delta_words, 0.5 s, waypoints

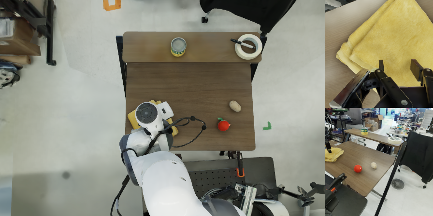R -38 1048 94, 2 100 -1, -95 3 30, 52. Camera 1095, 0 99 16, 100 0 0

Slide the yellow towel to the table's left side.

R left 5 down 3 away 3 tipaway 1 cw 1 tipleft 1 close 52
